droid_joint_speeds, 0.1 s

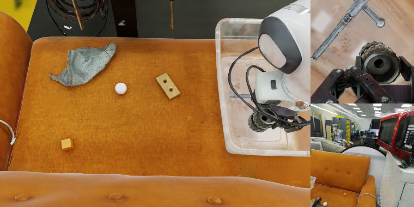R joints 38 88 0 -64 11 149 78, 495 411 59, -10 5 -99, 77 64 -4, 61. Camera 769 104 675, -45 0 -89, 0 100 0

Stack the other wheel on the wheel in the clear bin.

[0.00, 0.00, 0.00, 0.00, 0.00, 0.00, 0.00, 0.59]
